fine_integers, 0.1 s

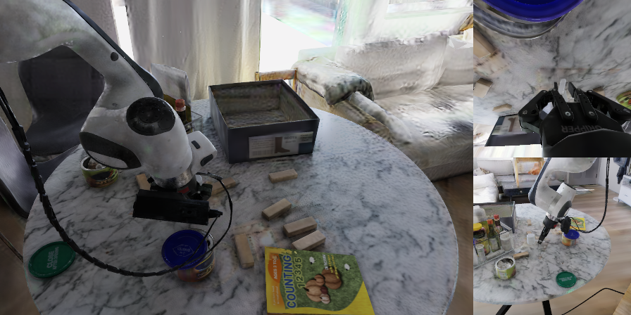R 629 -87 24, 36 21 -91, -47 88 1, 33. Camera 226 -512 566, 67 47 -58, 58 -81 1
62879,-8728,2421,-6548,26428,1618,3329

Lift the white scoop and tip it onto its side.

62964,-8762,2164,-6517,26444,1536,3388
